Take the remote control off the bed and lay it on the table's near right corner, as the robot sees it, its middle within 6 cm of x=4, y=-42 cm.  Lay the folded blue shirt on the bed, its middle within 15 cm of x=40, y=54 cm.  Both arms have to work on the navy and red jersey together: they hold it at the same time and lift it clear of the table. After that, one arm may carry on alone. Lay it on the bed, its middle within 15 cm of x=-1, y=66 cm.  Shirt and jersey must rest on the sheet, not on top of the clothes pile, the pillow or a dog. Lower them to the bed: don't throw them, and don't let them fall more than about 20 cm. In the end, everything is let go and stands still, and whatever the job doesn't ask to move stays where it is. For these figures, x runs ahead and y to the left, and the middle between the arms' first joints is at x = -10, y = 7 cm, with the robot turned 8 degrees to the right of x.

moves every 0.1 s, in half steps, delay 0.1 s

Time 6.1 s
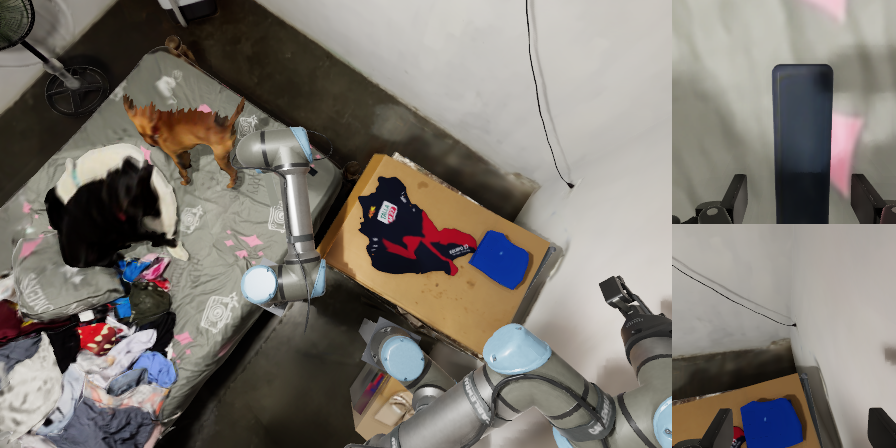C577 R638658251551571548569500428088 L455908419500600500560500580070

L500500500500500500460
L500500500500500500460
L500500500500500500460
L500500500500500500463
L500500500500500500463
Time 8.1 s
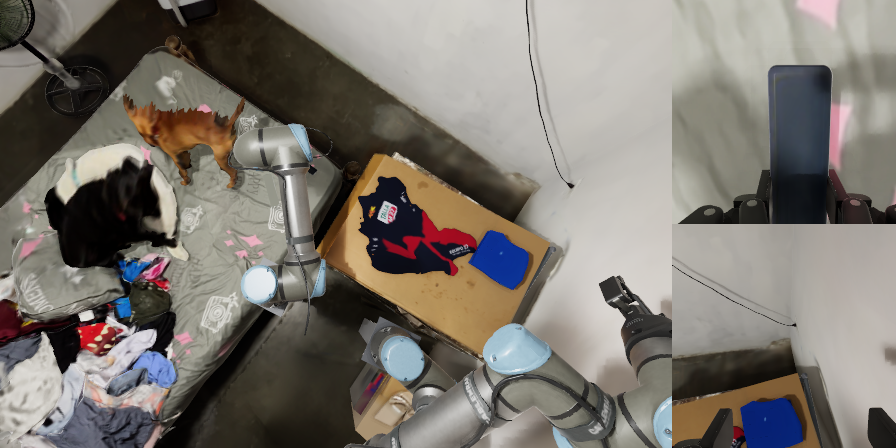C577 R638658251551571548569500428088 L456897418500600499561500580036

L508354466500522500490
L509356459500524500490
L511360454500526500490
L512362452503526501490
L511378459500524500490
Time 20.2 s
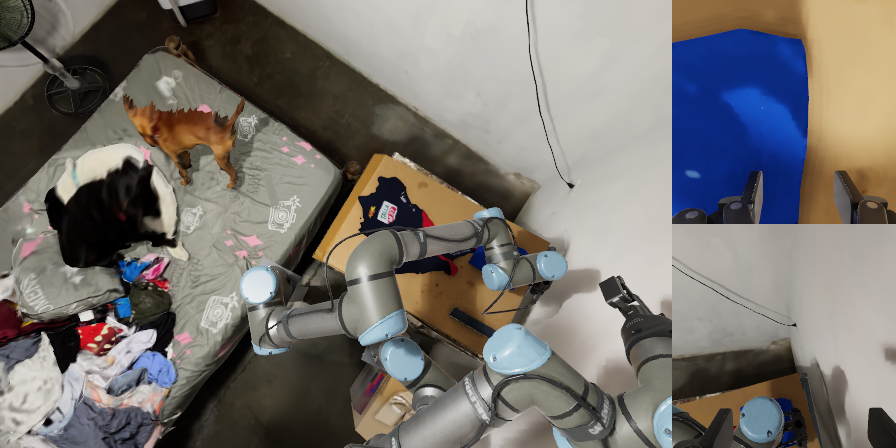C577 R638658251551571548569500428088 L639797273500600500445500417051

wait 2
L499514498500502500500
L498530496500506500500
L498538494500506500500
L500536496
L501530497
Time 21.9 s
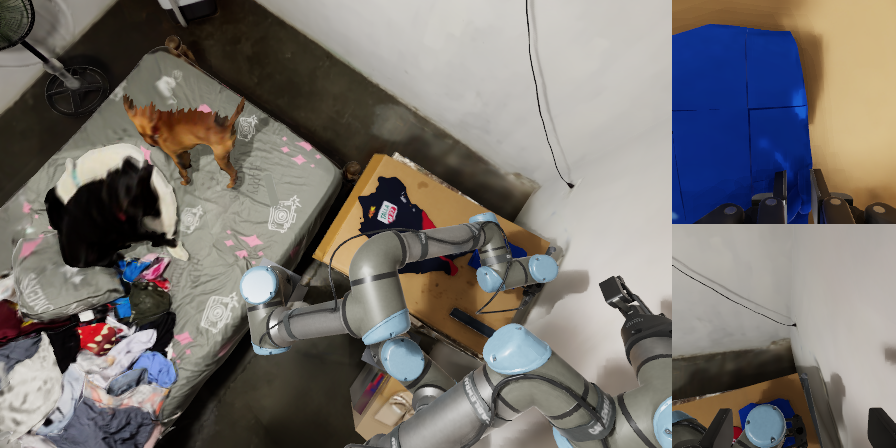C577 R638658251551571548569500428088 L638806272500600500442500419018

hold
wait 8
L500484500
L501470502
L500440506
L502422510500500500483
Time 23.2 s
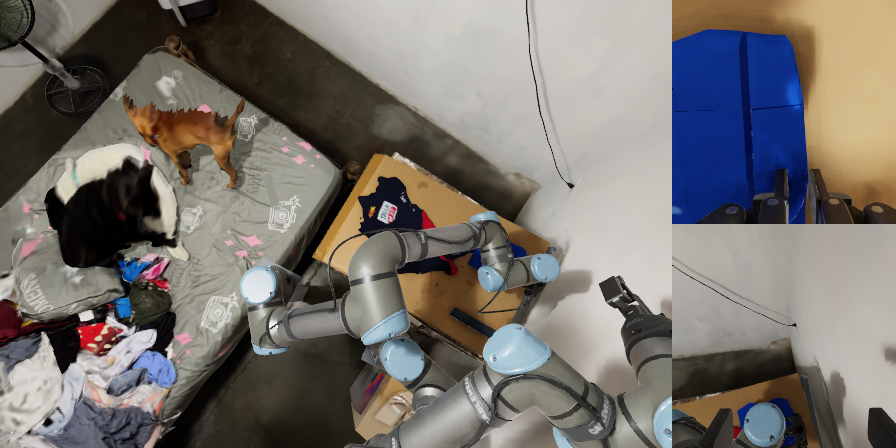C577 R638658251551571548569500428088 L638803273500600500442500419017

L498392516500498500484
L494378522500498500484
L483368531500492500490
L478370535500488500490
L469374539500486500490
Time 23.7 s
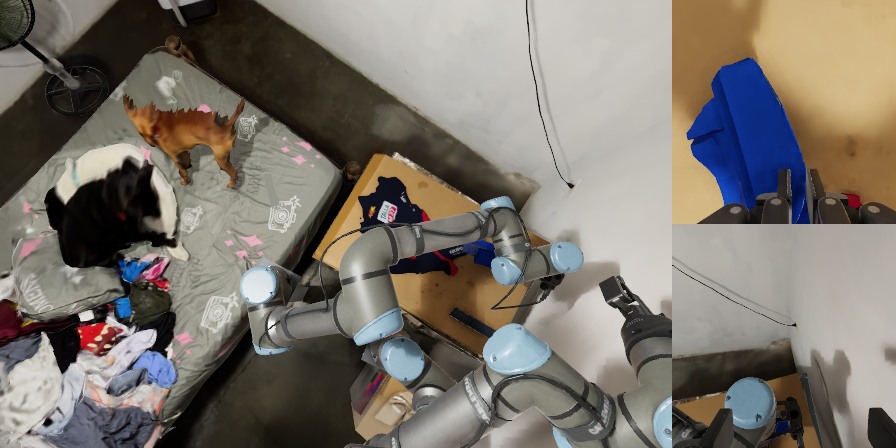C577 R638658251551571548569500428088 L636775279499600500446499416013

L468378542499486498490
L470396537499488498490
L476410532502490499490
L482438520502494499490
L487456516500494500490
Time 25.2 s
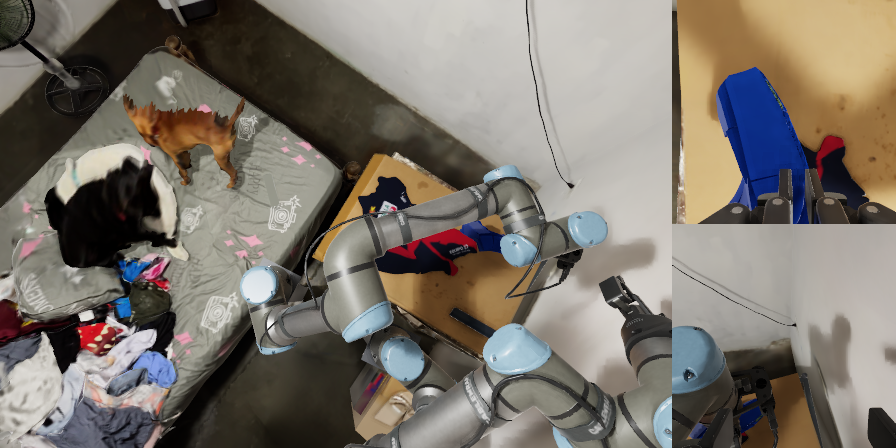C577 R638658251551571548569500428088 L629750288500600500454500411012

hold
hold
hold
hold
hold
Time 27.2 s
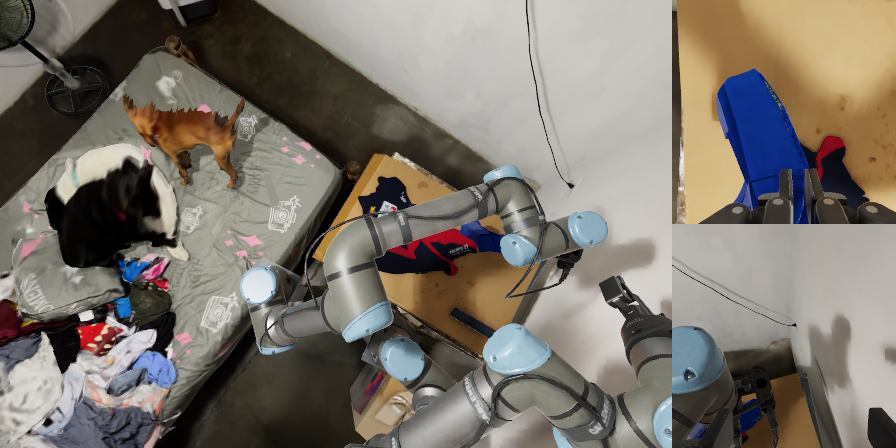C577 R638658251551571548569500428088 L629750288500600500454500411012

hold
hold
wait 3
L482500508500496500490
L464500517500492500490
L434498534500486500490
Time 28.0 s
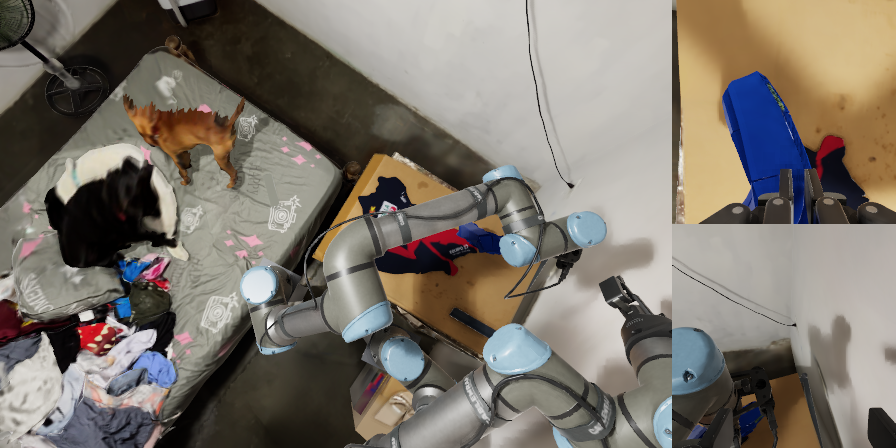C577 R638658251551571548569500428088 L626751289499600500456499410012

L418492543502482499490
L391492556502474499490
L377492564502470499490
L365494572500468500490
L364494570500468500490
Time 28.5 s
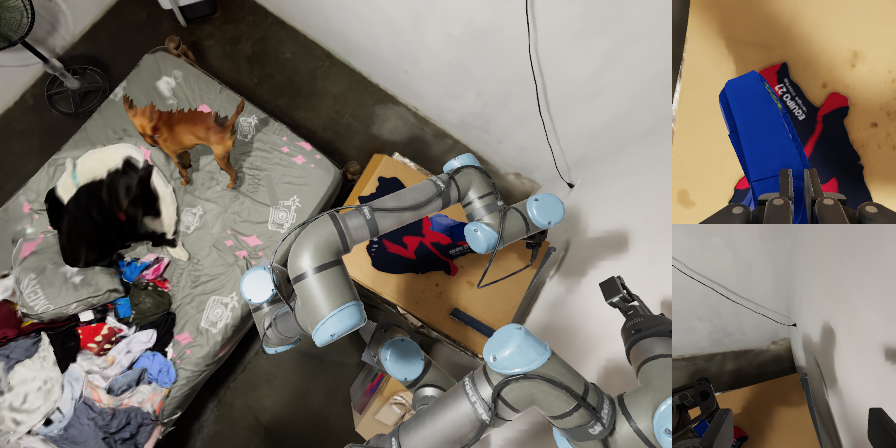C577 R638658251551571548569500428088 L603750301499600500474500403012

L364494570499468498490
L365494567501468497490
L365496567502468499490
L364496568500468500490
L364496570500468500490
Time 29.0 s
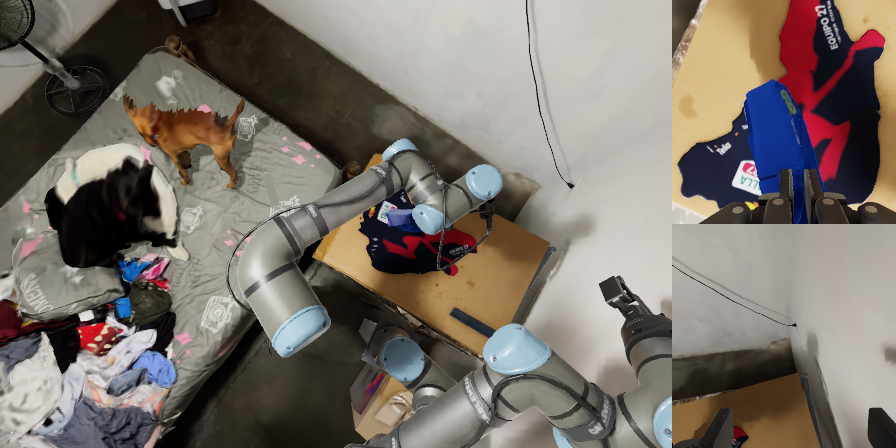C577 R638658251551571548569500428088 L572750317500600500500500400012

L364494570500468500490
L365496567502468499490
L364496568500468500490
L364498568500468500490
L364498568500468500490
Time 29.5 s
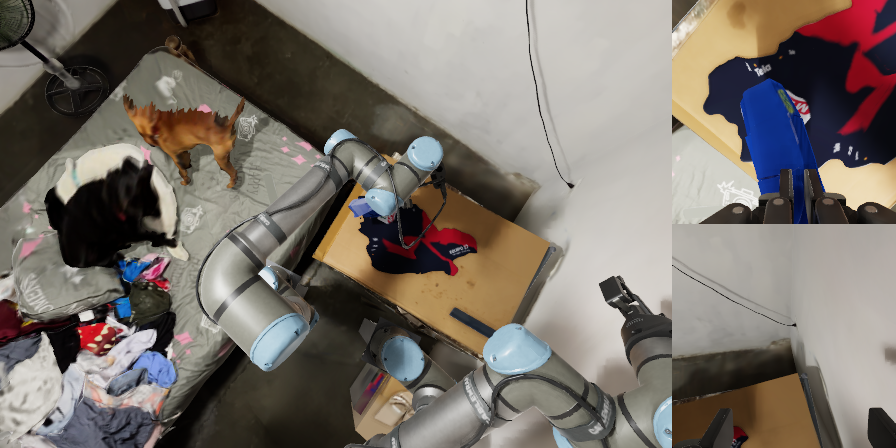C577 R638658251551571548569500428088 L544749331500600500523500403011

L364500568500468500490
L364500568500468500490
L365506567500468500490
L364512563500468500490
L364520563502466499490
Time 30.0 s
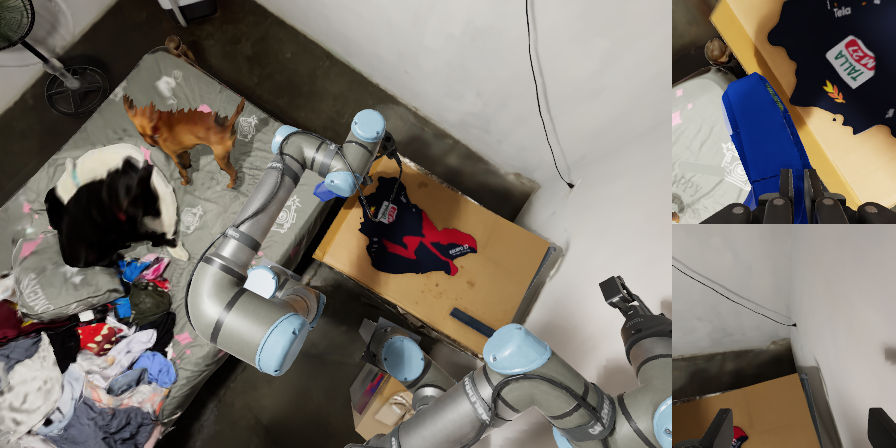C577 R638658251551571548569500428088 L510751348500600500549500413011

L364524563500464500490
L366532563500464500490
L368536562500464500490
L371548559500470500490
L372552558500478500490
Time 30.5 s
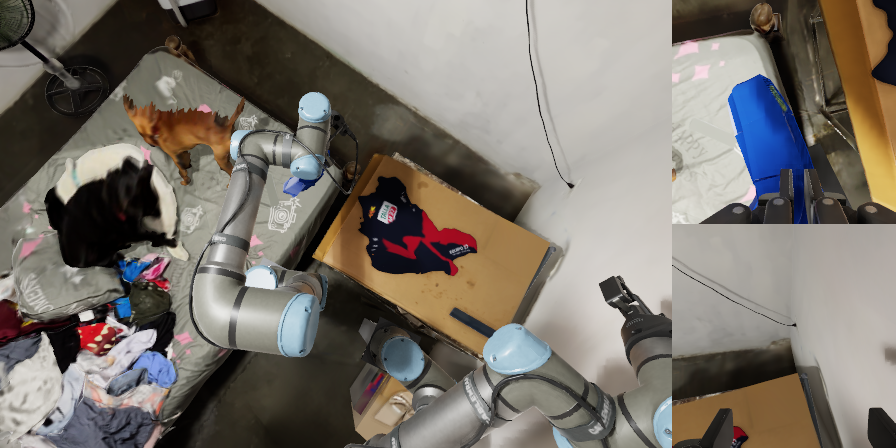C577 R638658251551571548569500428088 L482757361500600500569500428011

L375564554500486500490
L375568554500488500490
L380578550500488500490
L384582549500490500490
L390592544500490500490
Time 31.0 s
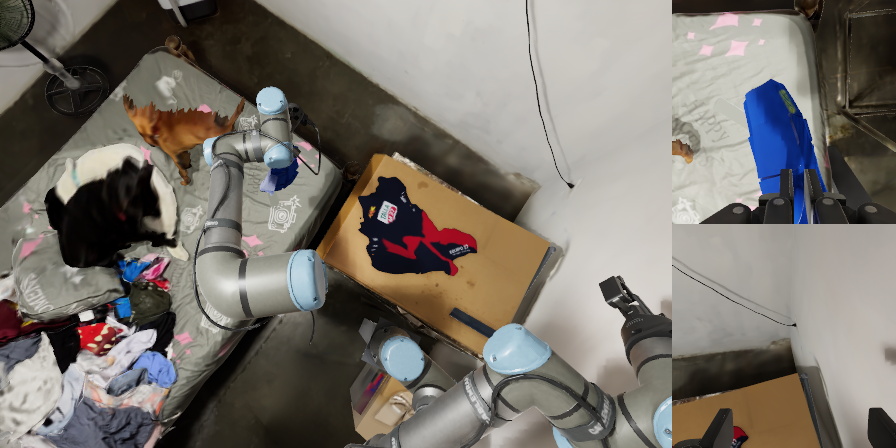C577 R638658251551571548569500428088 L454772374500600500577500437011

L392598543498490501490
L397604539498488501490
L398606536500490500490
L402608535500490500490
L403608536500490500490
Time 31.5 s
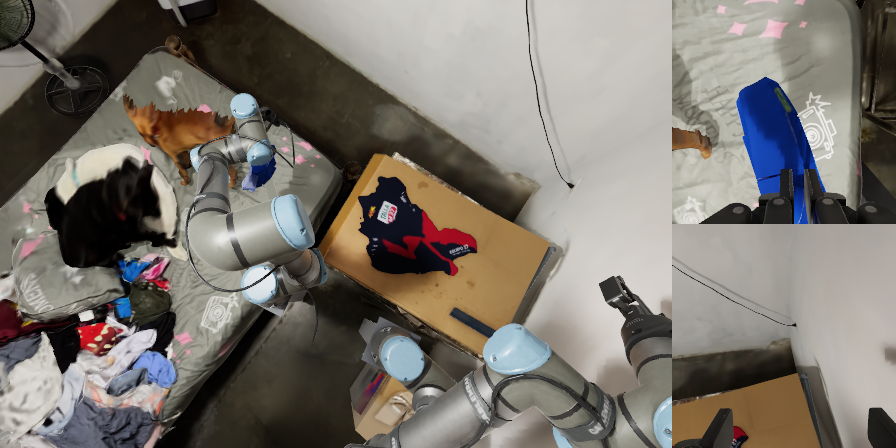C577 R638658251551571548569500428088 L430795384500600500582500443011

L404610536498488501490
L403610536500488500490
L414618532500490500490
L425626527500490500490
L446636521500494500490
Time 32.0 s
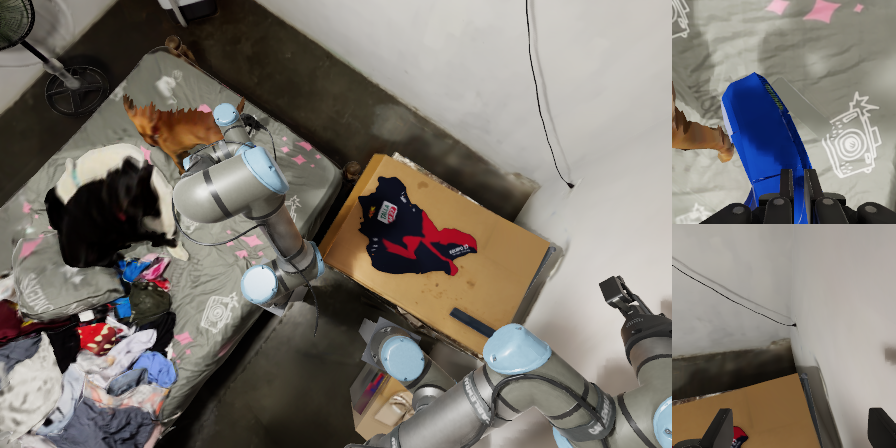C577 R638658251551571548569500428088 L409821392500600500587500451011

L457640516
L477628507
L488612503
L497578499
L497554499
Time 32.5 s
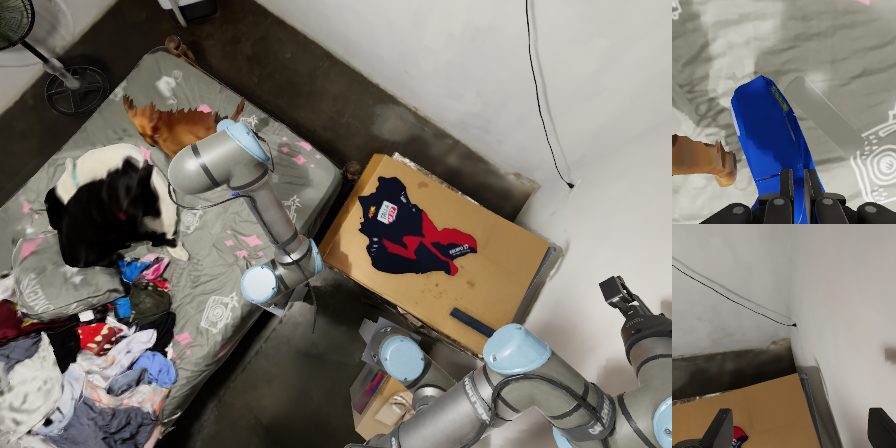C577 R638658251551571548569500428088 L402849395500600500588500452011

L497524499
L497510499
hold
hold
hold
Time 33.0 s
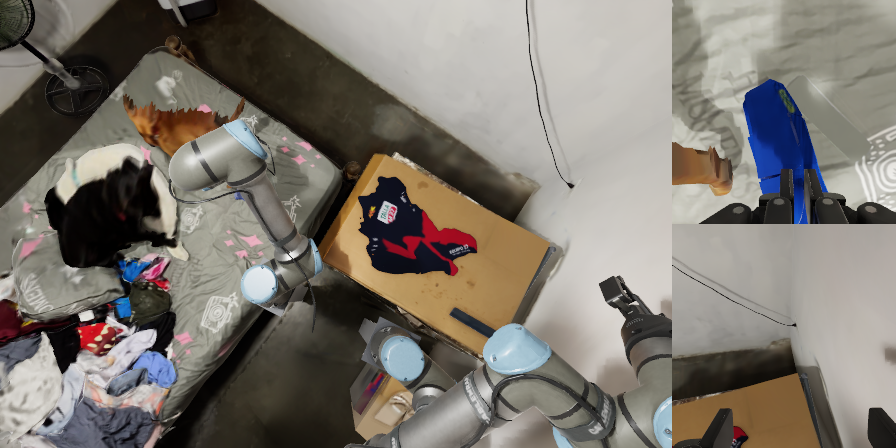C577 R638658251551571548569500428088 L402854395500600500588500452011

hold
L507512497
L516524491
L534550482
L546564474
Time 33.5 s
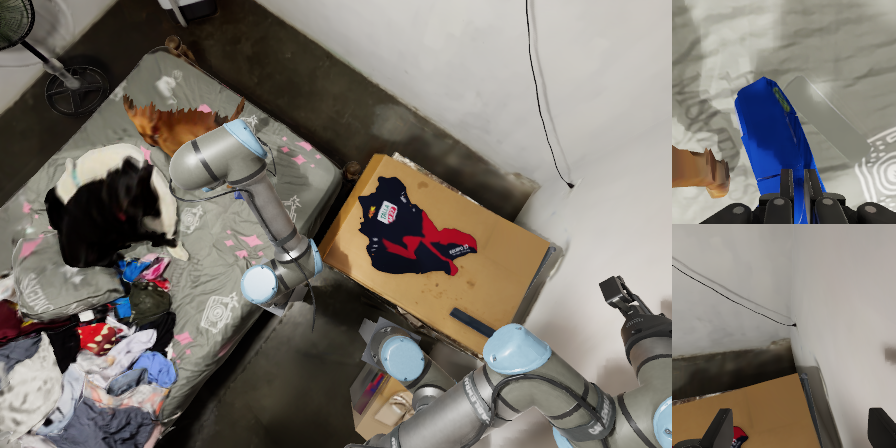C577 R638658251551571548569500428088 L404858394499600500588501452011

L560572468503500507490
L565566464509500516490
L571562462512500523490
L572558459512500523490
L572558459512500523490
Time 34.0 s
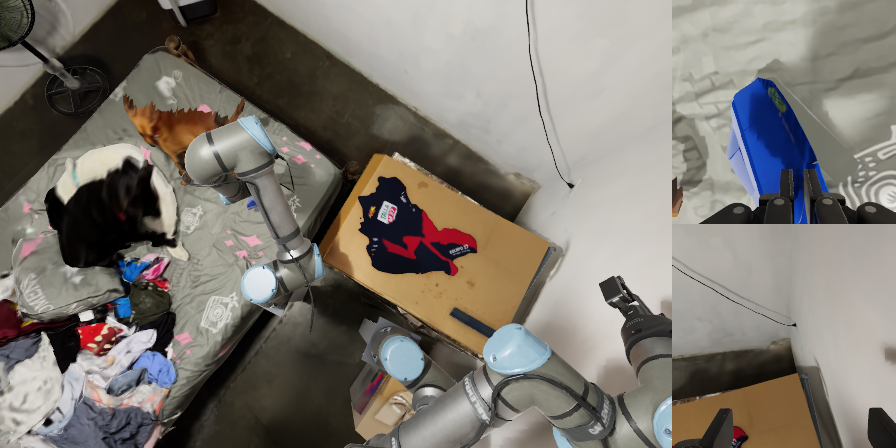C577 R638658251551571548569500428088 L419873386487599507587514453011

L570556460512500523490
L561554466510500520490
L556550468507500517490
L550550470506500515490
L550550470506500515490
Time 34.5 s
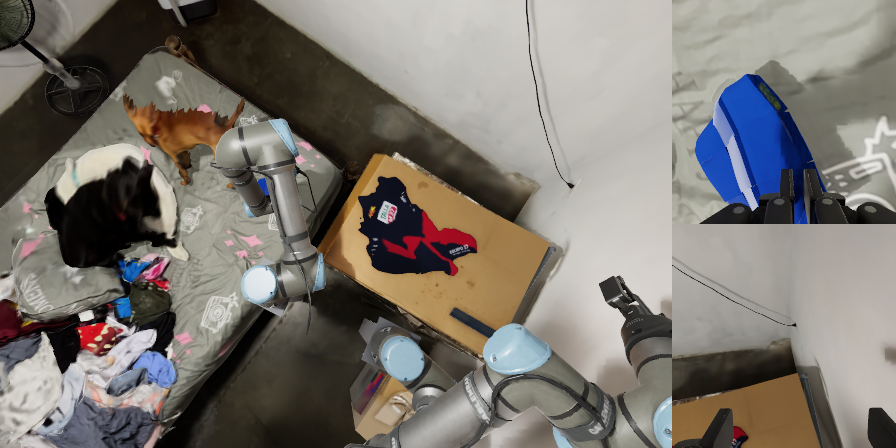C577 R638658251551571548569500428088 L431884379474595514584530455011

L549550473508500514490
L547548474508500514490
L538538477506500510490
L529530481504500509490
L515514489502500504533
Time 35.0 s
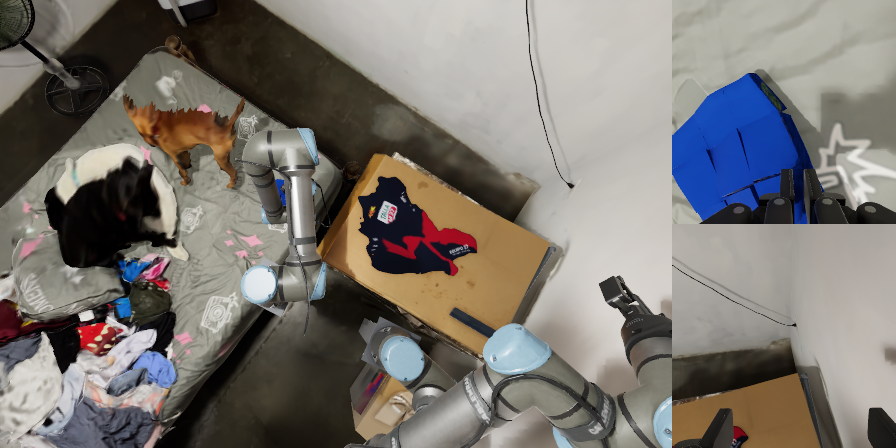C577 R638658251551571548569500428088 L441894374464591520580541457011

L507506497501500502533
L500498500500500500533
L500498500500500500523
L500498500500500500511
hold
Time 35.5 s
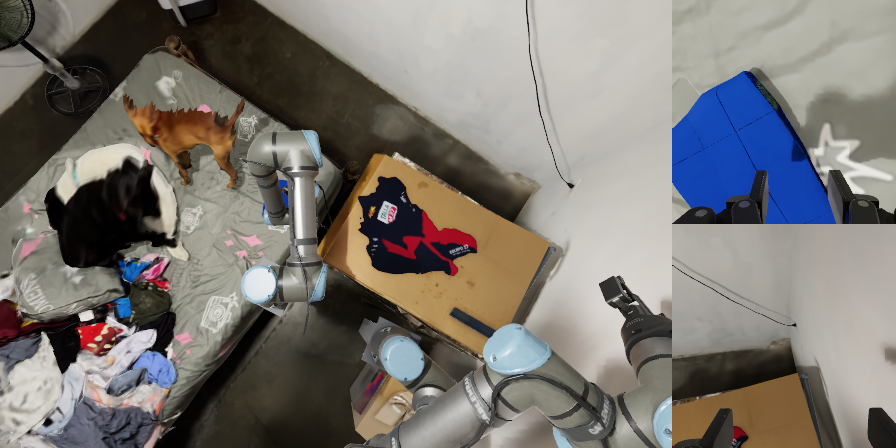C577 R638658251551571548569500428088 L443895373463591520580542457043

hold
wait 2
R499510507501504502500 L502482499
R496520512500506504500 L504466498
R495534519499512509500 L506430500
R496540521499514509500 L510410498
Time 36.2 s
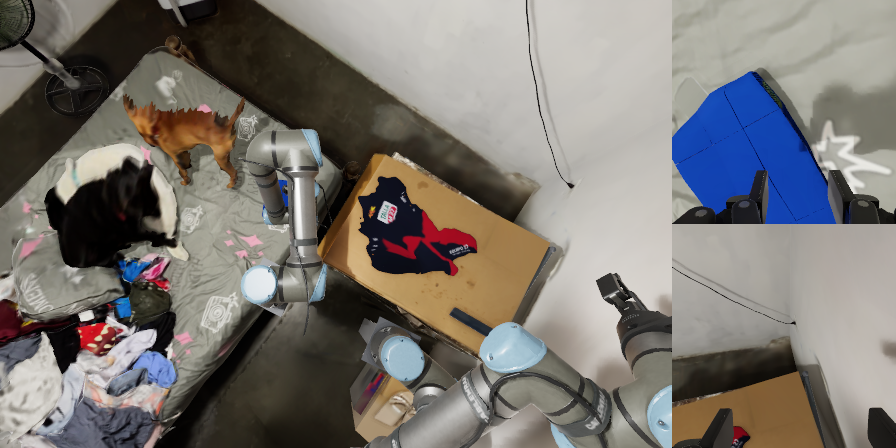C577 R638660253551572547567501426088 L443891373463591520580542457043

R493558531499520513500 L515376500
R492570538498522516500 L518362501
R489584546498526520500 L522350506500492494506
R490588548496528521500 L525354507496482486506
R489594552496530521500 L529354512496476480511
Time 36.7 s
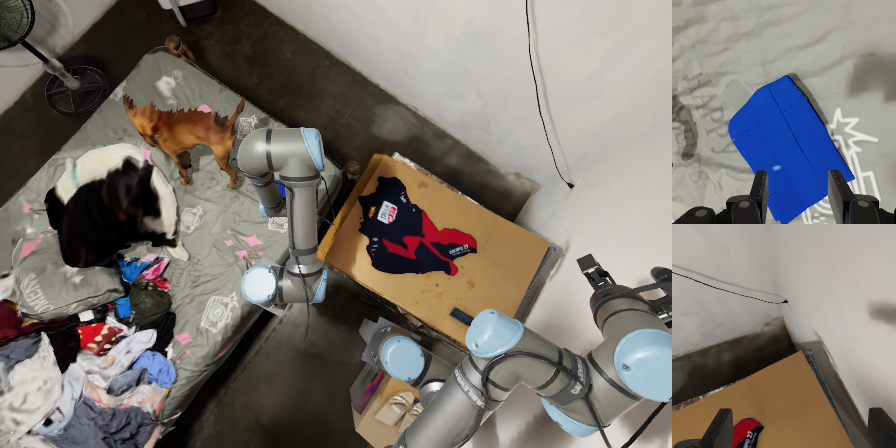C577 R636677262548580536551508414088 L448859373466592517583538460049

R489594552496530521500 L528354514496476480505
R489594552496530521500 L528354516496476480510
R489594550496530521500 L529354518496476480506
R489594550496532521500 L530352520496476480510
R489594550497532523500 L529352518496476480505
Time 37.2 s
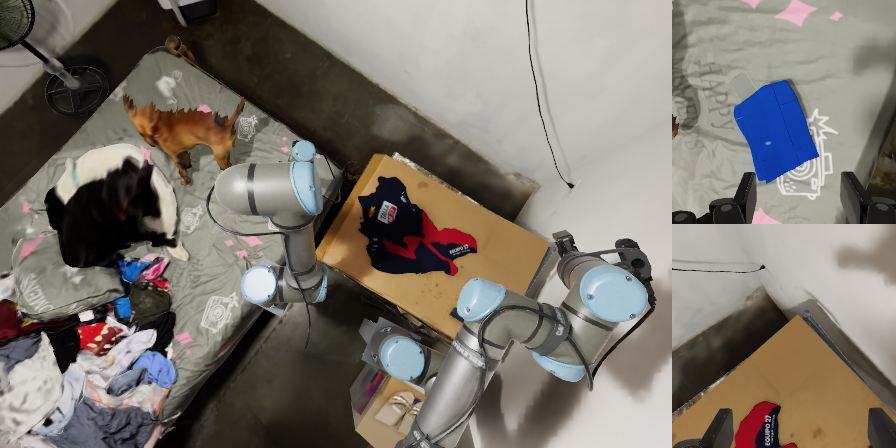C577 R634696273542587524529512405088 L454829376477597509594524474059

R489594552497530523495 L537354515496474480511
R489594552497530523495 L544358512495474478506
R487594553496530521495 L564366508497472477513
R487592553496530521500 L577372502496472476507
R487594553498530520500 L601390492497470482509
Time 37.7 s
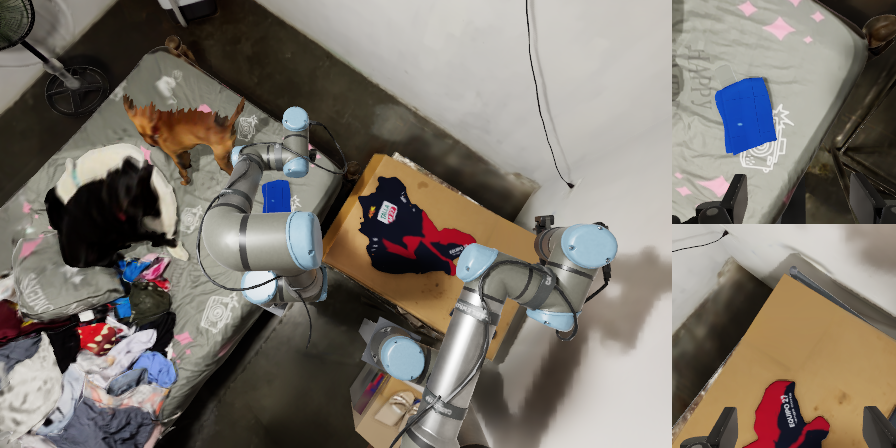C577 R631718284530595512502512401083 L464796378493600502600507494073

R489592552498530522500 L613404485497470488500
R489594550497532523500 L631430476498472496500
R489594550497530523500 L635446471499472498500
R487596547496532521500 L642470467500474500500
R488596544496530521500 L643484464500476500500
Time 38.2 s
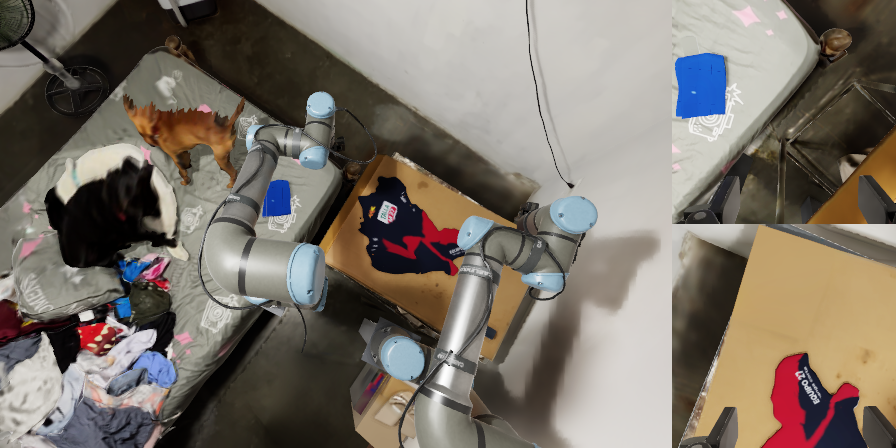C577 R628739296515599504476508403083 L492778373500600500598500517079

R488598540496532521500 L646498461500478500500
R488600538497530523500 L646500461500478500500
R489602535498522516500 L645502459500476500500
R488602533499510507500 L645500459500478500500
R488602529 L645502459500478500500
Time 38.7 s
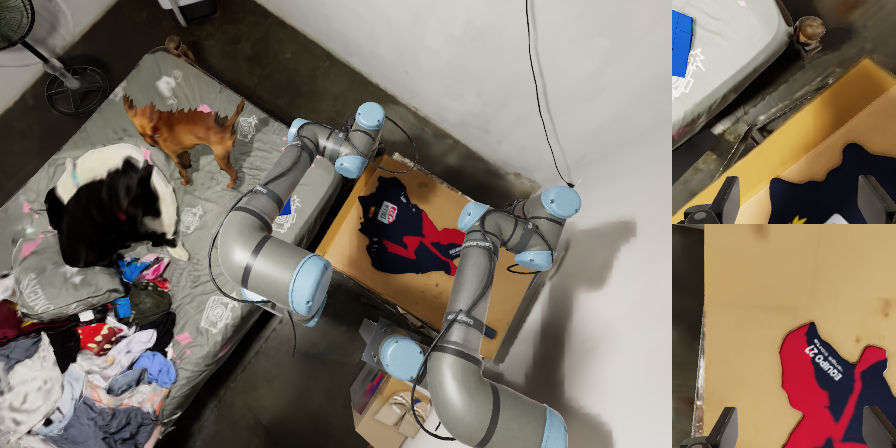C577 R626761305500600500456500410083 L525776364500600500593500535079

R487602525 L645502459500478500500
R490604522 L643514459500476500500
R489604520 L643524459500476500500
R489596515 L628558464498480501500
R488588512 L614582467500486500500
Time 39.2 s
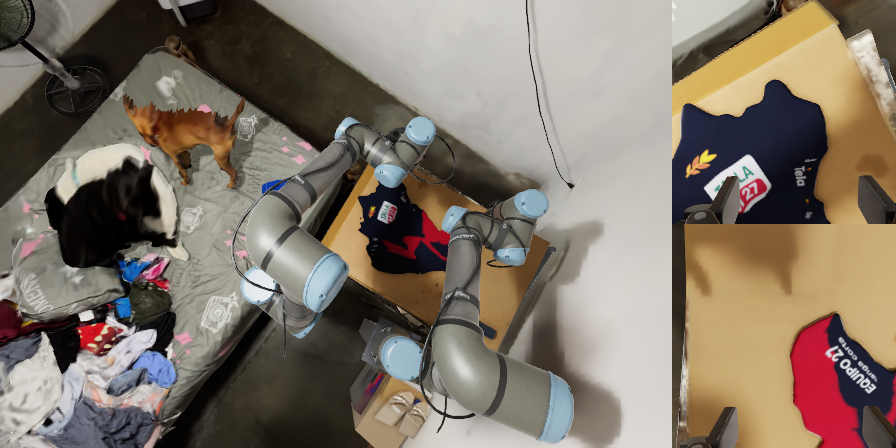C577 R623785310500600500455500411083 L558779355500600500585500552079

R490572508 L580598478500494500500
R492560508 L556596483
R496542506 L527576493
R495530504 L517558493
R497514503 L506528498
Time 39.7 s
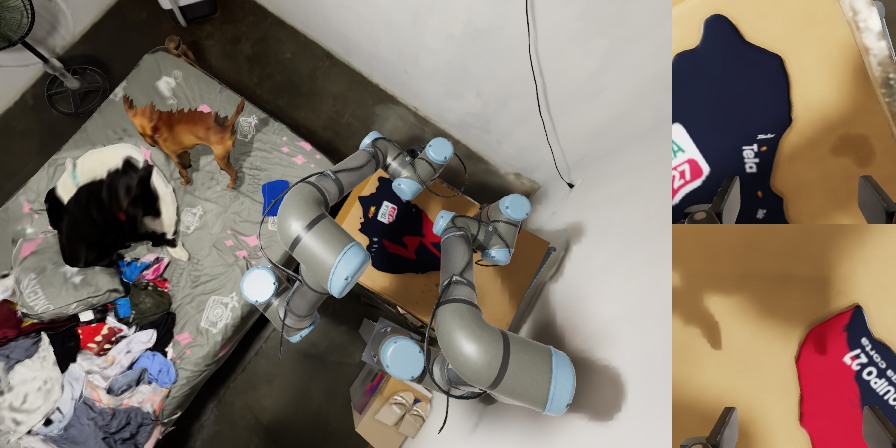C577 R622799312500600500455500411083 L572798351500600501583500556079

R498506501 L503514497
L501504497
hold
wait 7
R499512498 L496512500
R500522496 L492522501
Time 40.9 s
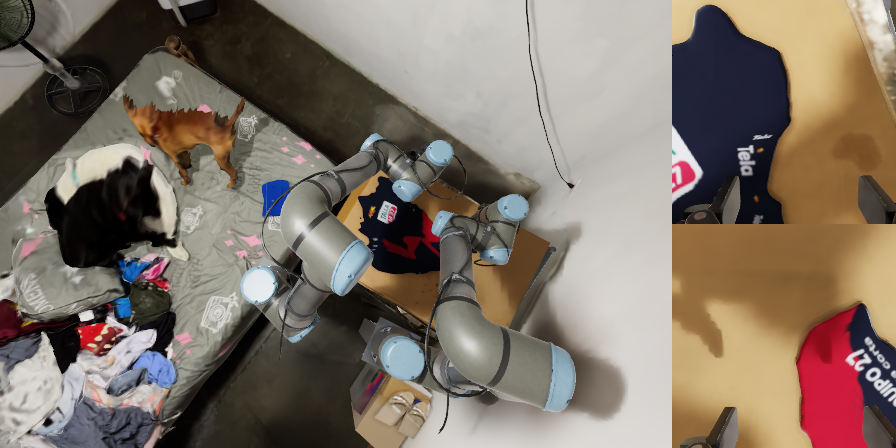C577 R621800312500600500455500411083 L573800350500600500583500556079

R501534493 L487534499
R501536493 L486538502
R502534495 L487536501
R501528497 L492528501
R502522499 L496522500
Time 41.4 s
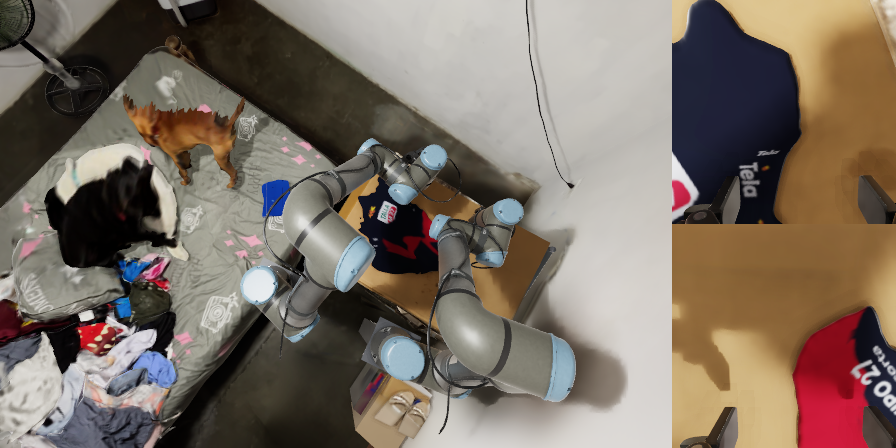C577 R621808311500600500455500411083 L571807350500600500583500556079

R501520497 L498522501
R502512499500502500460 L498514501498498501460
R502506499500502500460 L498506501498498501460
R502500499500500500460 L498500501500498500460
R502498499500500500460 L499500503500500500460
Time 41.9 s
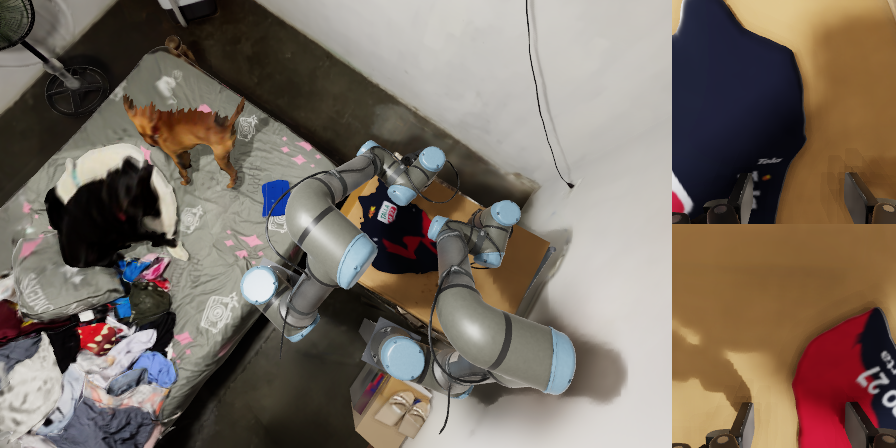C577 R621811311500600500455500411052 L571811350500600500583500556049

R500494494500500500460 L499500503500500500460
R501498497500500500461 L497494499500500500461
R497496493501500502473 L498496501499500498470
R498496496500500500490 L495500498498500501485
R500494496500500500491 L497498499500500500490
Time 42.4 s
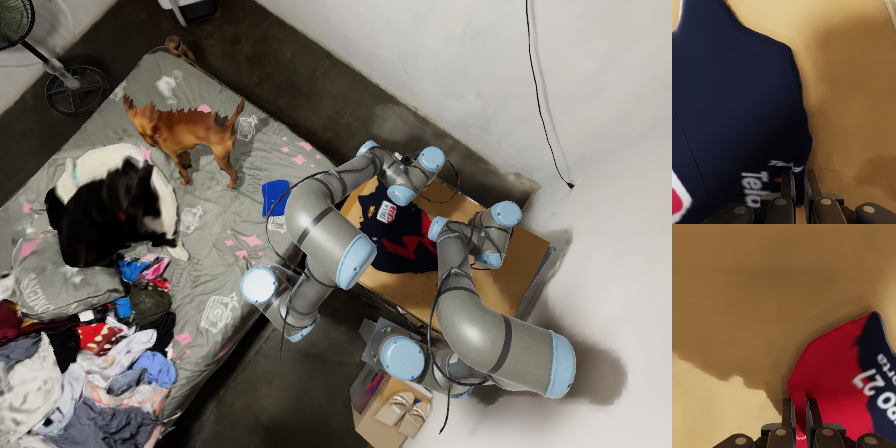C577 R621809310500600500455500411010 L571810350500600500583500556009

R504496498500500500491 L498498501500500500490
R504496500500500500491 L498498501500500500490
R503496501
hold
hold
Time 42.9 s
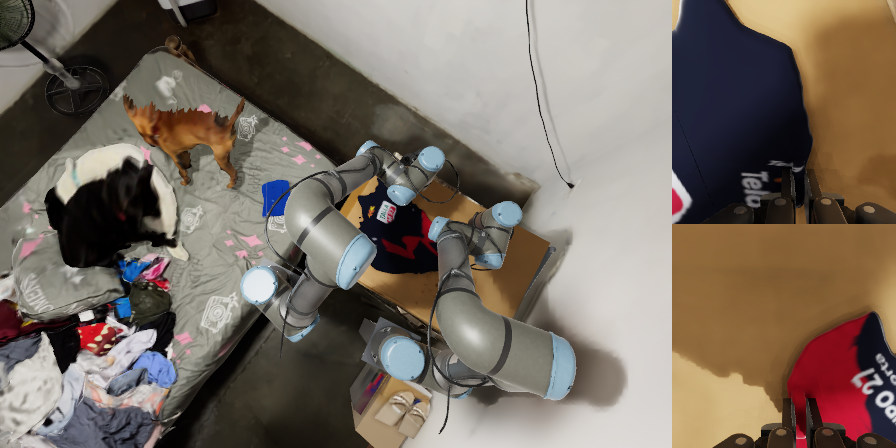C577 R621809310500600499455499411010 L571810350500600500583500556009

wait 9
R499482498 L496482500
R497464497 L495464498
R491434495 L491434495
R489418494 L491416493
R484398492 L486396488
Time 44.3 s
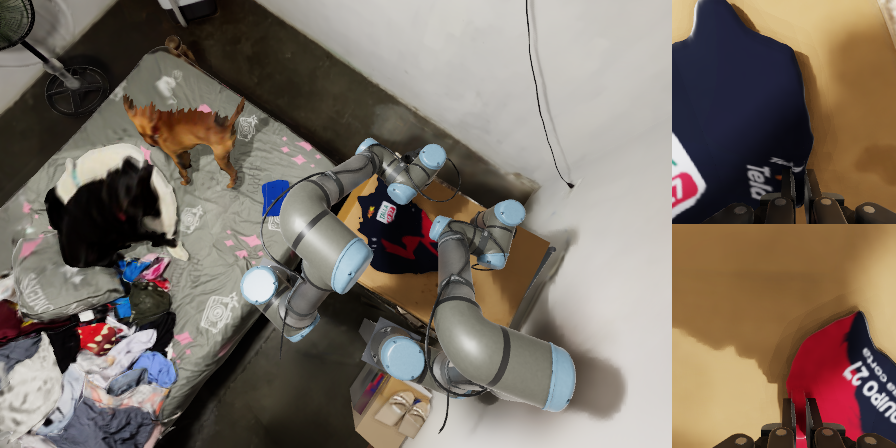C577 R620800308500600499455499411010 L569801349500600499583500556009

R480392489 L486390486
R474374485 L479372481
R470364480 L473362477
R467354477 L469352474
R466354475 L470352476
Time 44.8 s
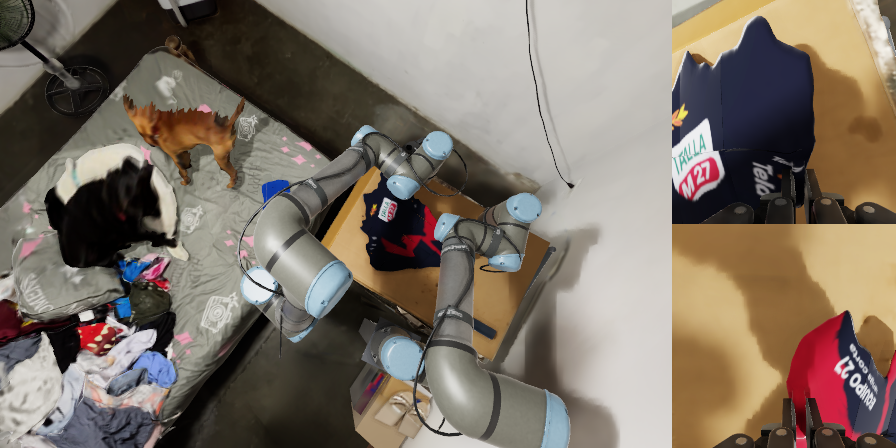C577 R615775305500600499455499411009 L564776345500600499583501556009

R466354475 L470350476
R466354475 L469352474
R463354479 L466352475
R461354479 L465354478
R445362493 L449360493
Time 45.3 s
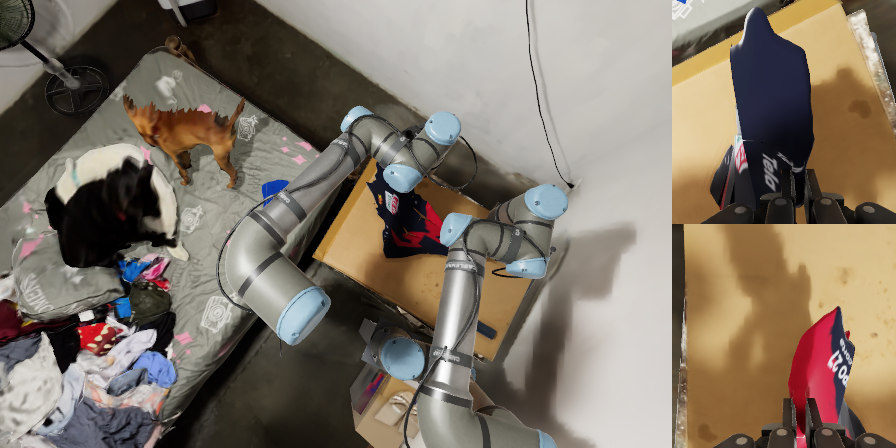C577 R606738299500600499455499411009 L556739339500600499583501556009

R432370504 L437368505
R424396521 L426394520
R428418526 L428414526
R445450523 L445448523
R460468519 L459464517
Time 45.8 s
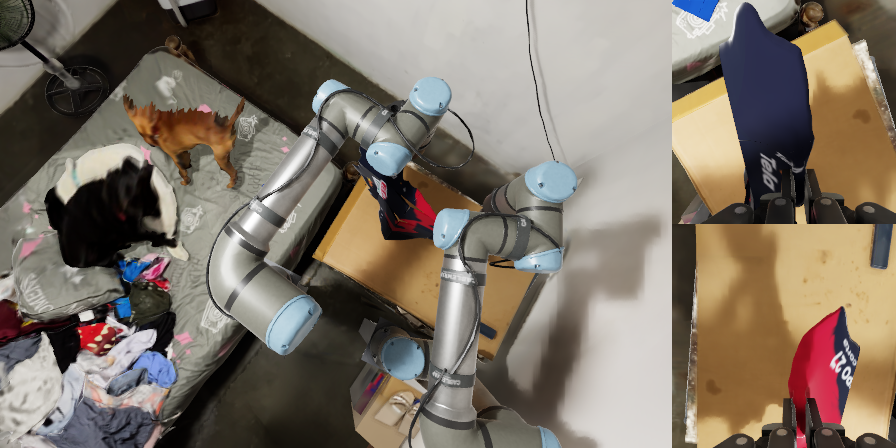C577 R593716301500600500455500411009 L543718342500600499583500556009

R480488510 L482484508
R490494506 L491490504
hold
hold
hold
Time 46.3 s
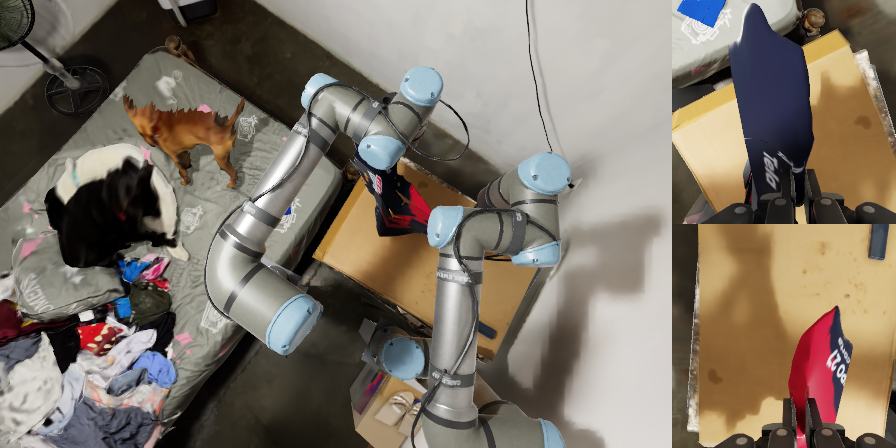C577 R589714303500600500455500411009 L539715344500600500583500556009

hold
hold
hold
hold
hold
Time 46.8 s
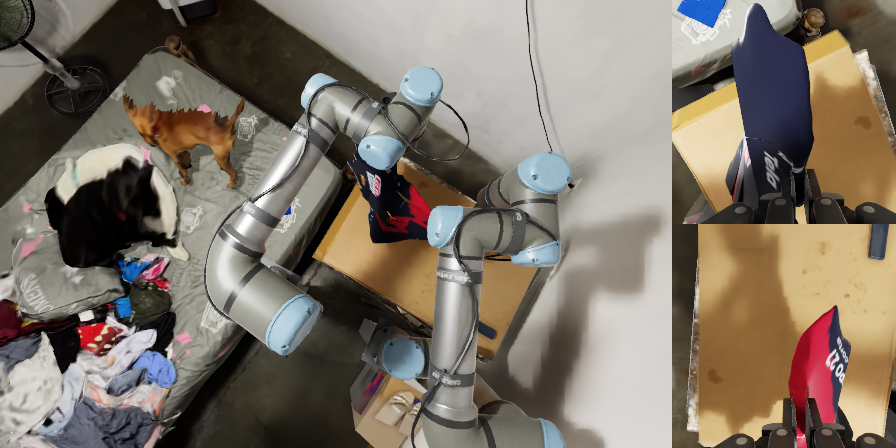C577 R589714303500600499455500411009 L539715344500600500583500556009

hold
hold
hold
hold
hold
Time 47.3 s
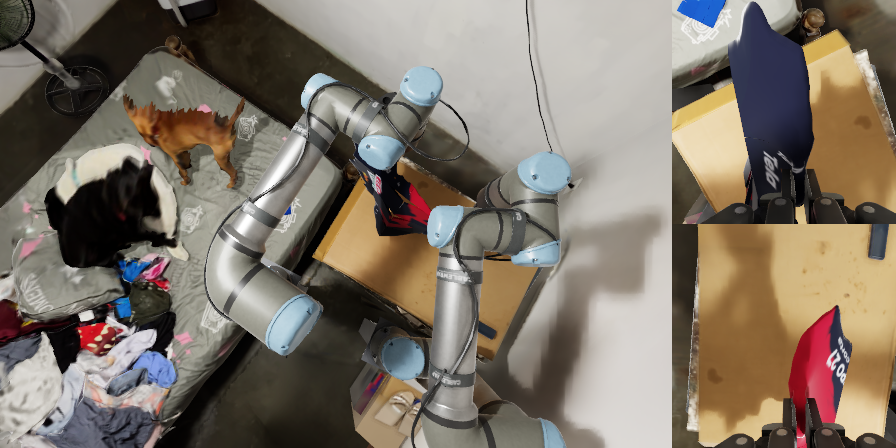C577 R589714303500600500455500411009 L539715344500600500583500556009

hold
hold
hold
hold
hold
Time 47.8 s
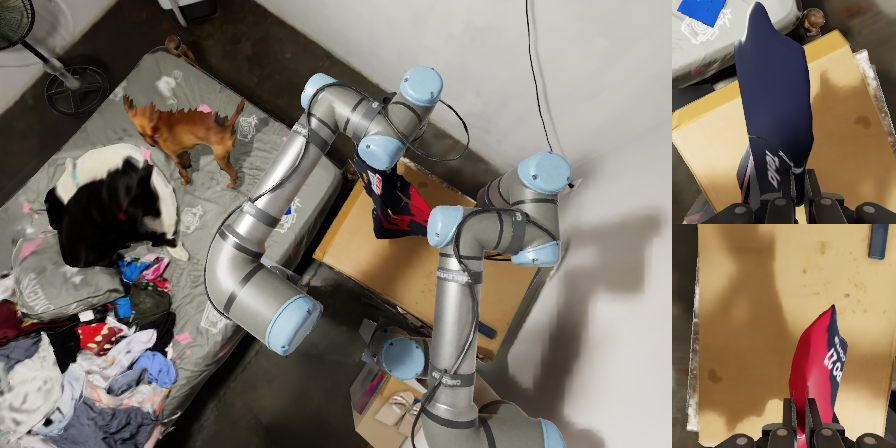C577 R589714303500600500455500411009 L539715344500600500583500556009

hold
hold
hold
hold
hold
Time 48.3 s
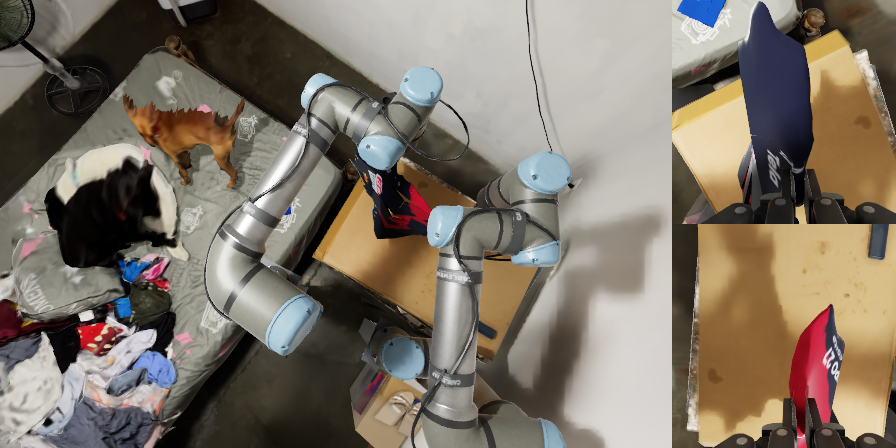C577 R589714303500600500455500411009 L539715344500600500583500556009

hold
hold
hold
hold
hold
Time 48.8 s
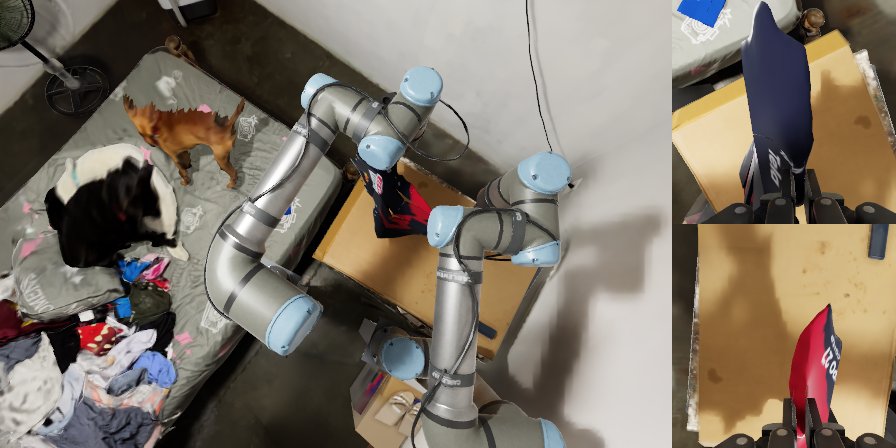C577 R589714303500600500455500411009 L539715344500600500583500556009

hold
hold
hold
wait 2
R500500500500500500540
R500500500500500500540
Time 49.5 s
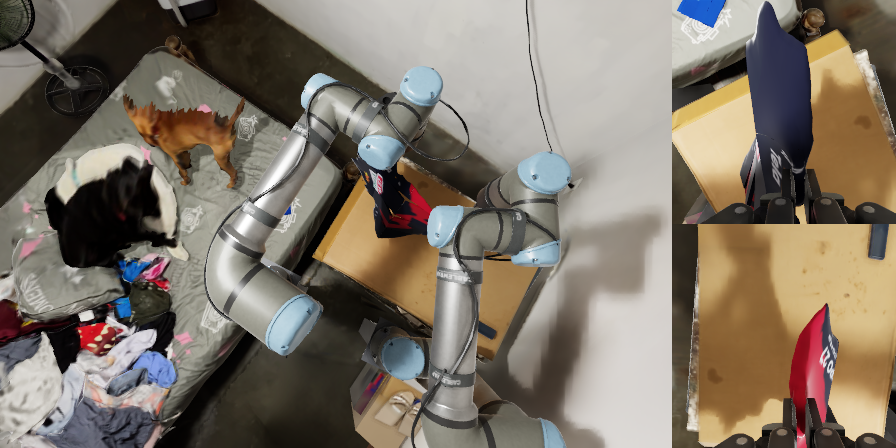C577 R589714303500600500455500411009 L539715344500600500583500556009

R500500500500500500540 L500498500
R500498500500500500530
R510486494500500500517 L485500506500496500490
R519472488 L469502513500492500490
R541446474 L435502527500486500490
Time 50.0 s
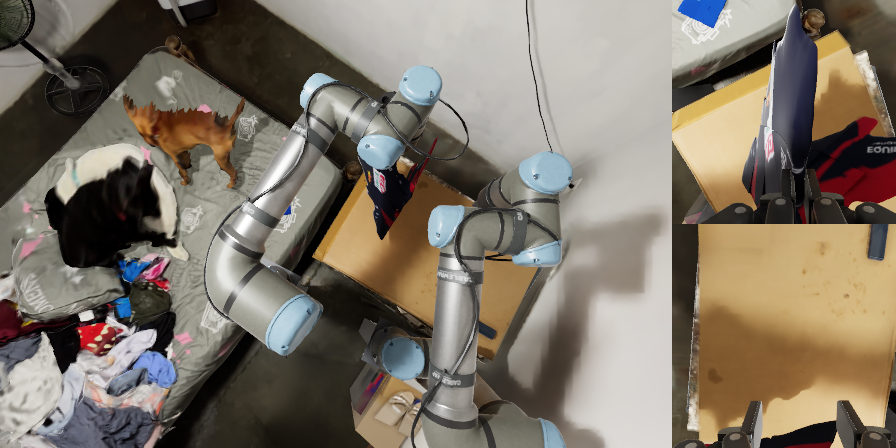C577 R590712303500600500455500411053 L538714344500600500582500557009

R553430465 L414502538500482500490
R579420445500500500512 L386502550500478500490
R593424433500500500512 L372504556500474500490
R596440429500500500521 L362504558500472500490
R586456436500500500510 L360504559500472500490
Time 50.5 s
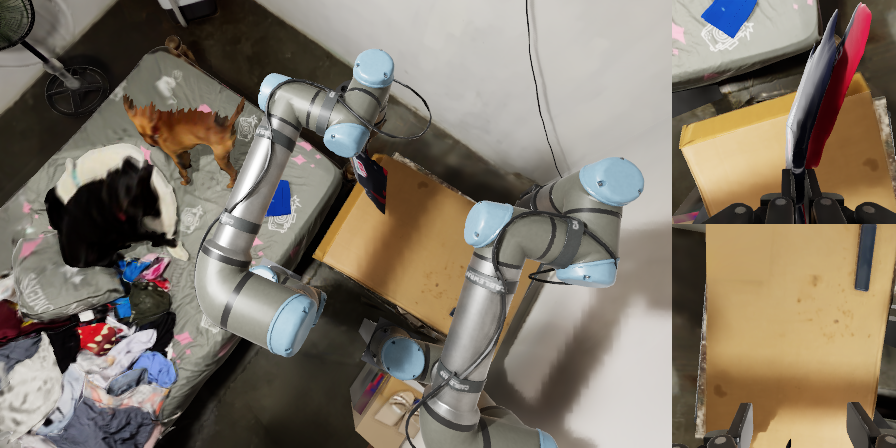C577 R605696292500600500455500411065 L514715354500600500572500570009

R561476453500500500514 L361508556501472502490
R543482467 L359514552501470502490
R517494484 L359526546500468500490
R508496492 L357532542500468500490
L361542535500468500490
